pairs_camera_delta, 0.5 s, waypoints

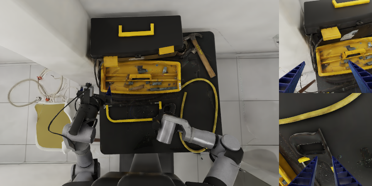R 147 163 1115, 15 4 99, -33 94 2, 37. L -205 -35 951, 16 -74 65, 99 16 -5, 103. Camera 1200, -4 -10 -99

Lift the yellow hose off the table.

R: position x=+128 y=+8 z=-24 rotation rx=+9.1 ry=-1.2 rz=+32.5 grip=+1
